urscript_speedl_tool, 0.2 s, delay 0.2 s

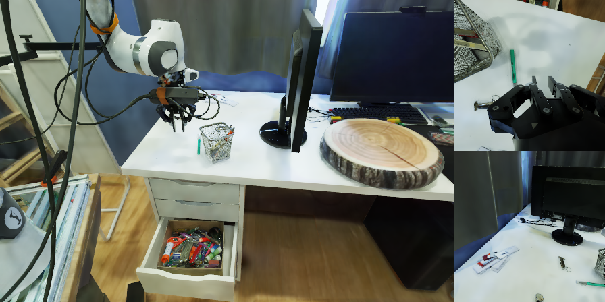R -176 416 731, -2 100 3, -100 -2 -6, 29. Camera 500, 0 58 82, 100 0 0

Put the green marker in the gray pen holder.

speedl(in_tool([-0.032, -0.048, 0.002, 0.00, 0.02, 0.01]), a=5)
rq_move(173)
